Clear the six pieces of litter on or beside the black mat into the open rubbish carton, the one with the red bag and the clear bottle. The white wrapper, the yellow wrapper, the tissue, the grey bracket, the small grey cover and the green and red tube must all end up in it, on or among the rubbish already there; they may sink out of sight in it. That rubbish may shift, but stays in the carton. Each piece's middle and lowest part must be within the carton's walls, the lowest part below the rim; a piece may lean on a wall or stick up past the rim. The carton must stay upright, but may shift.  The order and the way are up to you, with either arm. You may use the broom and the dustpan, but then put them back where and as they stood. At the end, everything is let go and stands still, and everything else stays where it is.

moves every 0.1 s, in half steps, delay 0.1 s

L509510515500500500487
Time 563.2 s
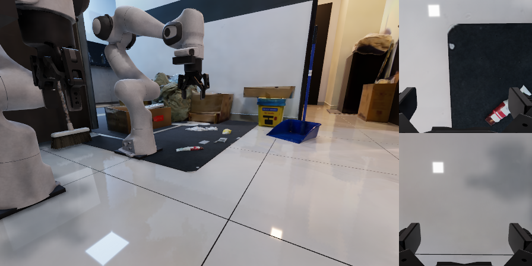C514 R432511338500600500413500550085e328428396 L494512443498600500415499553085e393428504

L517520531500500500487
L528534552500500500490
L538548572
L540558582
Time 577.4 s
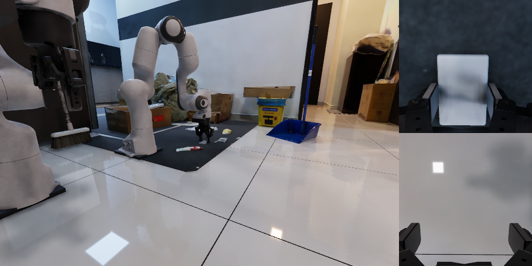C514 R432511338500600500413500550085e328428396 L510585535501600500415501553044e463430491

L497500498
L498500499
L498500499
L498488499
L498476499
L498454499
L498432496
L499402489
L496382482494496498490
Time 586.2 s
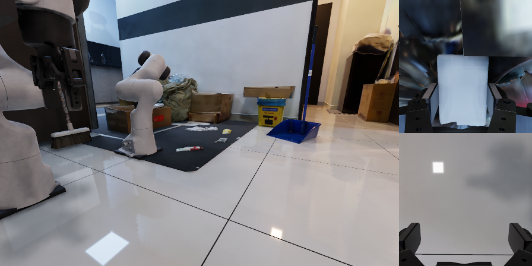C514 R432511338500600500413500550085e328428396 L369552657498600497436496424044e429462557

L493558515506506495490
L495554514506506495490
L495550514506506495490
L496548515506506495490
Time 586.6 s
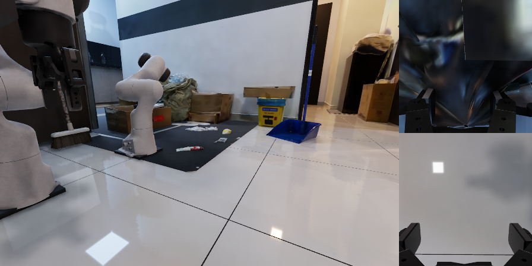C514 R432511338500600500413500550085e328428396 L369558657498600497435496424044e428465558

L497548513506506495490
L496546512506506495490
L496544512506506495490
L496542512506506495490
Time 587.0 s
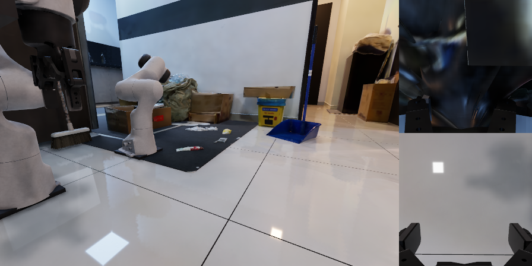C514 R432511338500600500413500550085e328428396 L369561657498600497435496424044e428467559

L496542512506506495490
L496536512506506495490
L496532512506504495522
L496526512508504493522
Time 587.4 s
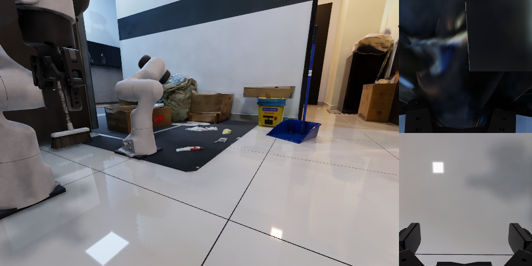C514 R432511338500600500413500550085e328428396 L369564657497600497435496424044e428468560

L496524512508504493522
L496522512506504495516
L496522512506506495507
L498520509505504496500
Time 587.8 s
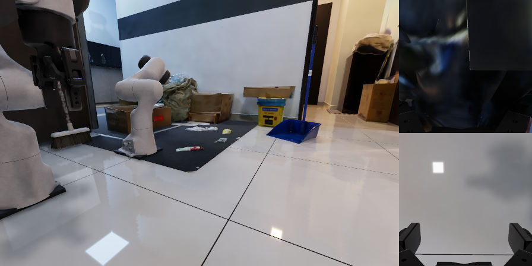C514 R432511338500600500413500550085e328428396 L369565658499600498435497424066e428468560

L498516506
L499508504
hold
L502496501
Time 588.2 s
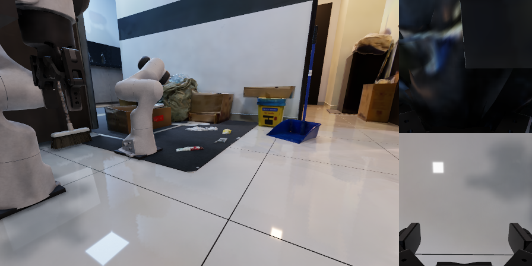C514 R432511338500600500413500550085e328428396 L368568659500600500434500425066e427469560

L502496501
L502496501
L502496501
L502496501
L502496501
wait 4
L501478498
L500458497
L500428497
L499404492
